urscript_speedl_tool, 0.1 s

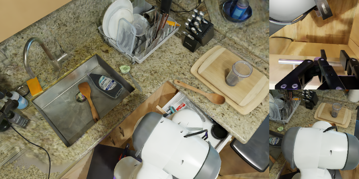R 234 1125 230, 6 100 7, -73 -1 68, 33. Camera 1081, 0 90 44, 100 0 0

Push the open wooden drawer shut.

speedl(in_tool([-0.009, -0.024, 0.057, 0.04, -0.01, 0.09]), a=5)
rq_move(162)
